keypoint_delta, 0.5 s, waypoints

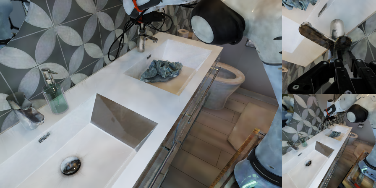R 11 341 973, -2 86 50, -100 1 -7, 11. Camera 518, 1 65 76, 100 -1 0

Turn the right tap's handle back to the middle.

R503529490543501500456500497
